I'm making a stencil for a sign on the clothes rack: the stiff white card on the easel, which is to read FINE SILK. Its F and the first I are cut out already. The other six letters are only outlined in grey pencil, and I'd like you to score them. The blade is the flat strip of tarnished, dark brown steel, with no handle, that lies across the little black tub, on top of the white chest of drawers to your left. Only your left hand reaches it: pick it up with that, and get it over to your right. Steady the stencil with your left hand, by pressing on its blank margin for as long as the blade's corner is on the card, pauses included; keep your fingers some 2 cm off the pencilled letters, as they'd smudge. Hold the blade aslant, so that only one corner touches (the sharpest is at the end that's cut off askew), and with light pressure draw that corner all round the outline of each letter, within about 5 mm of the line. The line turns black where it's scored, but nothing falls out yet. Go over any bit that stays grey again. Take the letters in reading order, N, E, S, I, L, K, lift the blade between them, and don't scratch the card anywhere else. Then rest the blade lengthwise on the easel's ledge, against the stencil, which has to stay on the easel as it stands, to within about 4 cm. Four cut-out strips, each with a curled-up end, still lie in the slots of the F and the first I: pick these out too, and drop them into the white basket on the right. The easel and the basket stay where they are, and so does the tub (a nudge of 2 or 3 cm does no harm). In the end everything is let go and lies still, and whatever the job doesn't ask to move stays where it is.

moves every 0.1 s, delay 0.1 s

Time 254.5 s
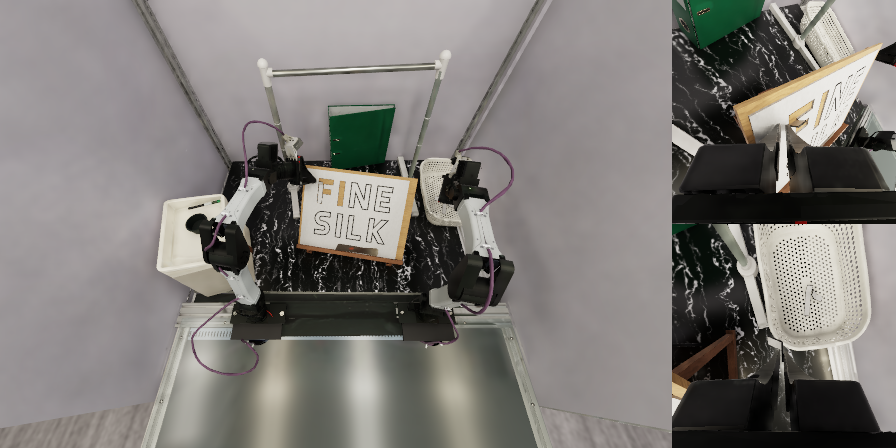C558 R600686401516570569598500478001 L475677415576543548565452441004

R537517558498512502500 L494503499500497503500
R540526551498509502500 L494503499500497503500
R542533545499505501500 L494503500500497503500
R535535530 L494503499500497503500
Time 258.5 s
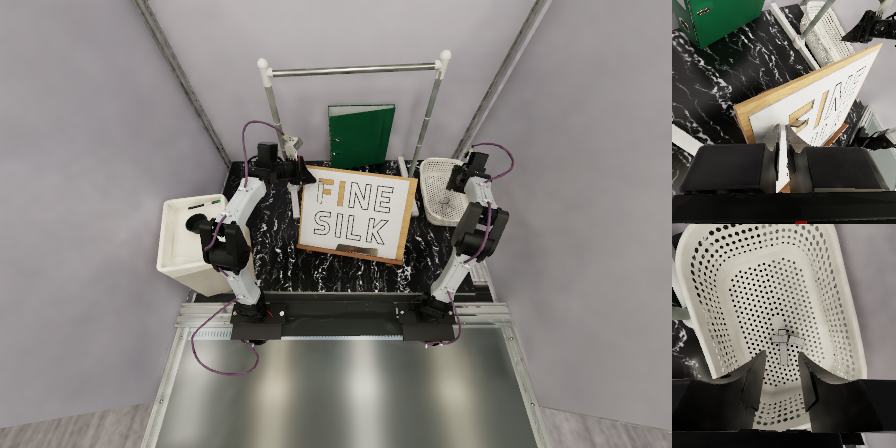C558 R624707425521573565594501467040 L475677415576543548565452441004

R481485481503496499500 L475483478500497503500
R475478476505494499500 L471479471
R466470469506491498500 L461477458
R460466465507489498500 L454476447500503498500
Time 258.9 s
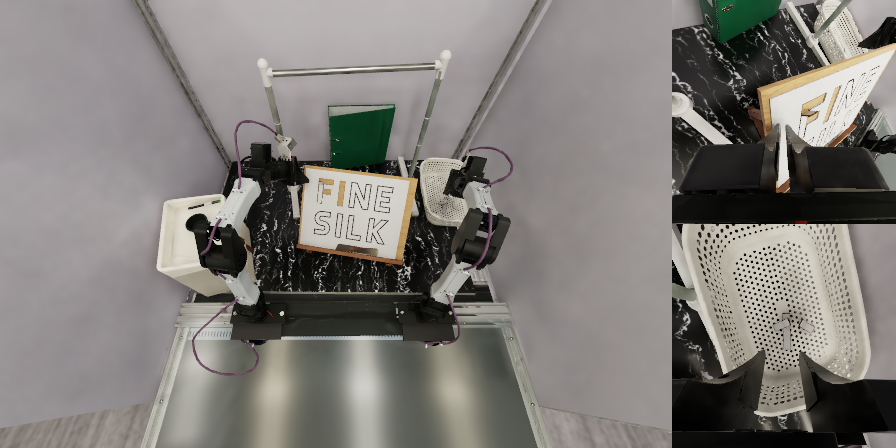C558 R618705417520574565595501469041 L466676414569548554572457446004

R455466461508488499500 L458480445500506497500
R453468459507487499500 L467483447499508495500
R452472457505487500500 L484487454499510494500
R452476456503487500500 L494492458497511493500
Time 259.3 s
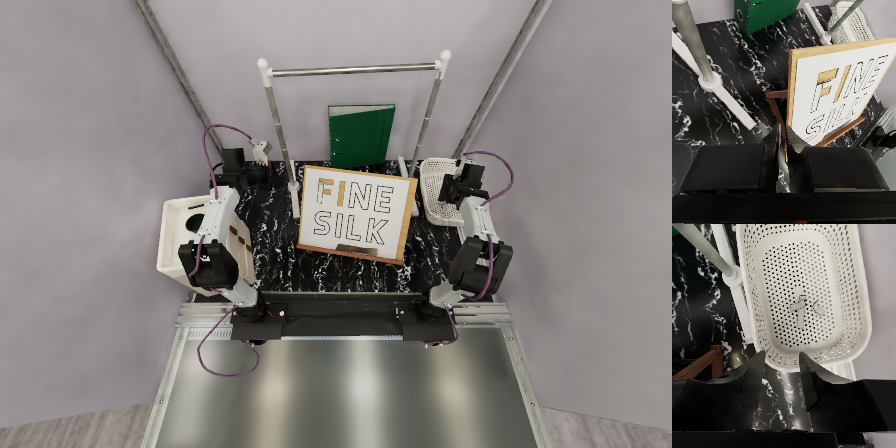C558 R605693404515567573598501479041 L448672406564549559577461450004

R451479454502488501500 L502491463498511493500
R451482452500488501500 L504489466499511493500
R448484454500488501500 L508486471499509492500
R446486457499488501500 L511485474500509492500
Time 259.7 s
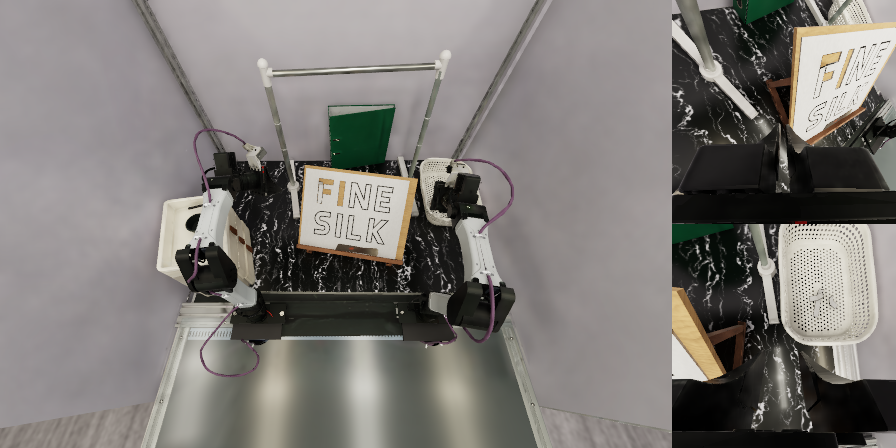C558 R589681389506561579600500492041 L444674401565550557576460448004

R441491465499492501500 L514485476499508492500
R440494472499496501500 L515485477500508492500
R439499484500503501500 L515485478500508492500
R442501493501510500500 L514485478500508492500
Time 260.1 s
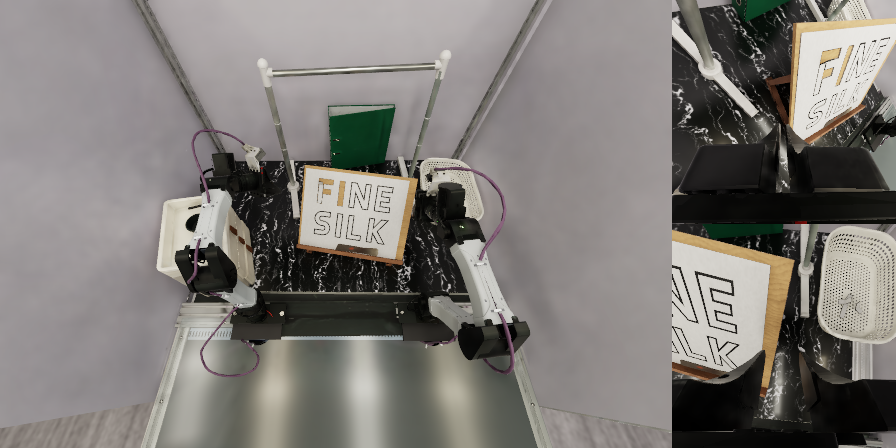C558 R567674378491556582599501510041 L443674400566551556575460448004

R444501505504515500500 L513485481500507492500
R446497514506518500500 L511489486500506493500
R447490522510520501500 L508495492499504495500
R445484527513520502500 L505500496498503496500
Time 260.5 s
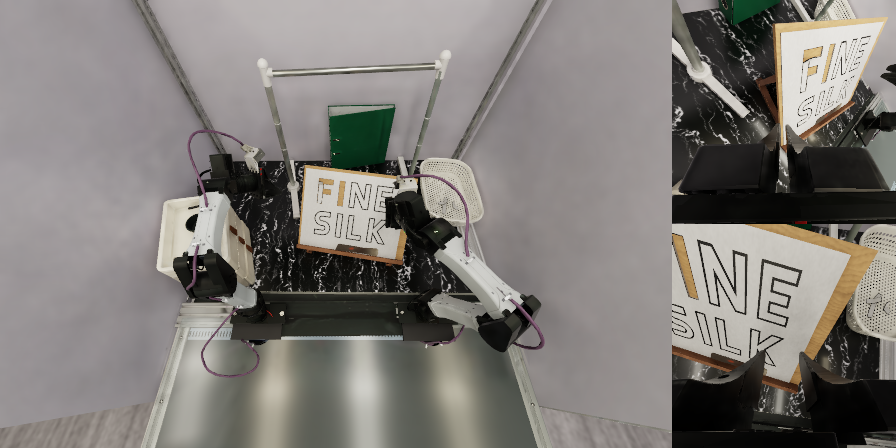C558 R544676375492557582599499511041 L446670395570547553571458444004

R442482528515519503500 L503501499498501498500
R440478528516518504500
R438480528516517504500 L500502502
R437483526515516503500 L499502502
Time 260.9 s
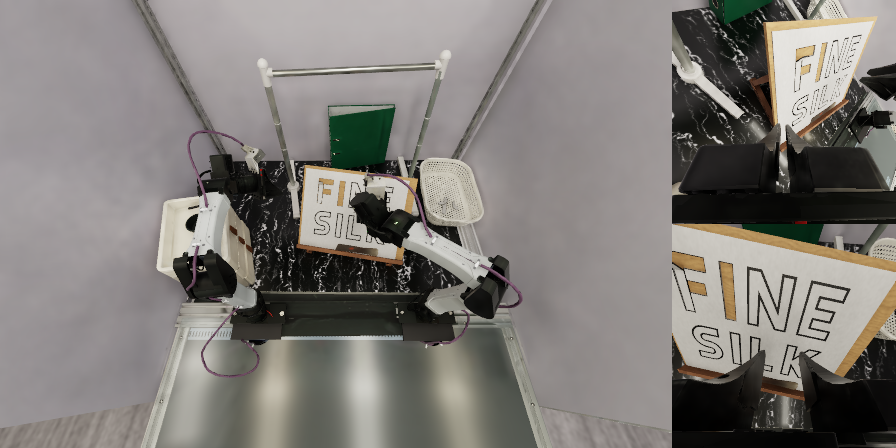C558 R523674380499550587600497502041 L447669394573545551568455442004

R437485524515516502500 L499502502
R437486523514515502500 L499502502
R440490524514515500500 L499502502
R443494525514515499500 L499502502
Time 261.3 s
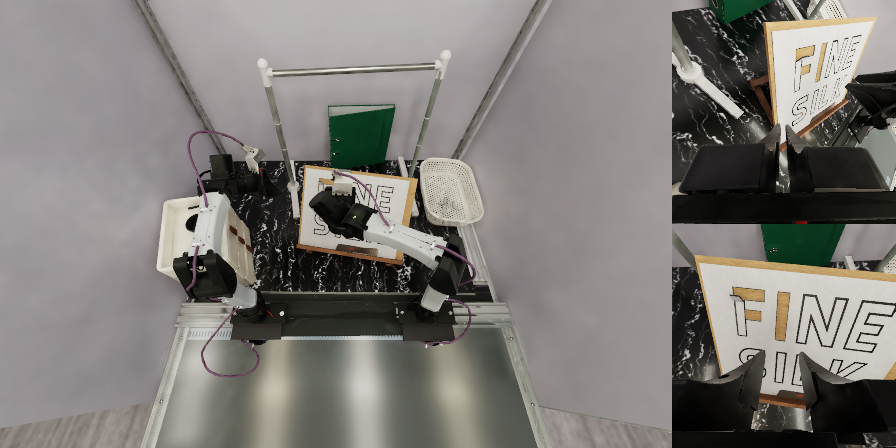C558 R498670386504540592600502494041 L447669394573545551568455442004

R457498525512514497500 L499502502
R469502524509511496500 L499501502
R488505526505509495500
R498505530504507496500
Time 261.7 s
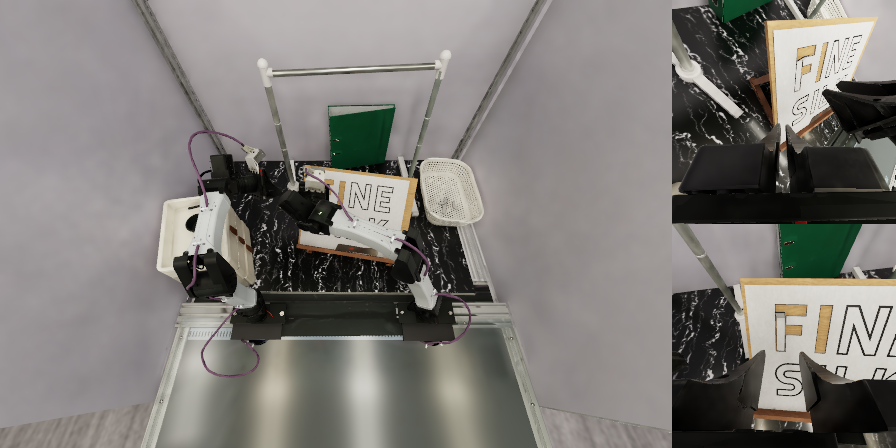C558 R481669392510531594599505488041 L447670395573546551568455443004

R506507531502506496500
R510509530502506495500
R508508527502505496500
R504508522502503497500
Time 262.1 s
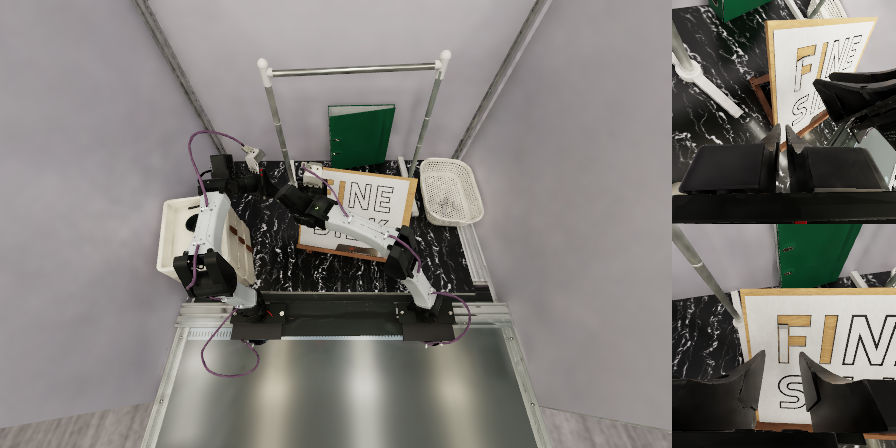C558 R481670399514530594599503484041 L447670395573546551568454443004

R501507517501502498500
R500508514
R501510512500502497500
R500511511
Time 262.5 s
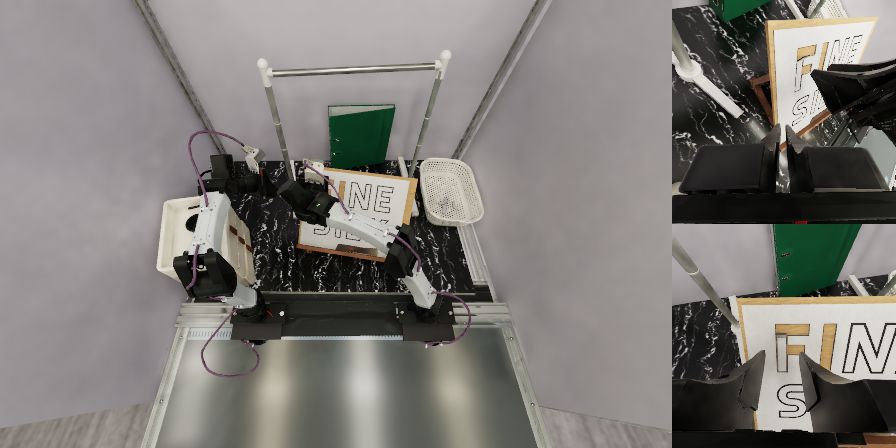C558 R482669401515528595599504483041 L447670395573546551569455443004

R499511510
R500511509
R500510509
R500509509
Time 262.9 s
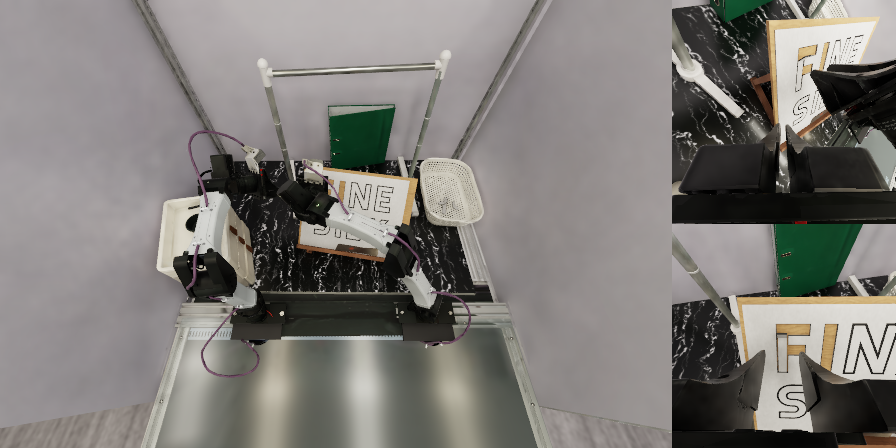C558 R481670402515528595599503484041 L447670395572546551569455443004

R500508508
R501505505
hold
R501495500
